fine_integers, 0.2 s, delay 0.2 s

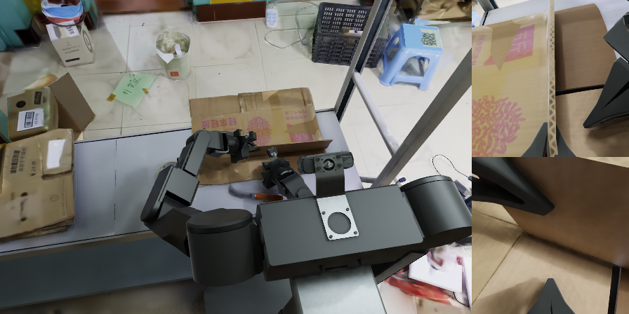R 410 14 22, 79 32 -52, 37 -93 -1, 0. L 447 39 74, 9 -85 -53, -97 4 -23, 2. Camera -194 203 1113, 51 -7 -86, -15 -99 0
40966,1431,2152,-25390,-4812,-14238,0,44741,3890,7354,15193,-17907,10820,234

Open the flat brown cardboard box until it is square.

41605,1436,1456,-25267,-5008,-14388,0,44697,3673,7565,15070,-18000,10926,0
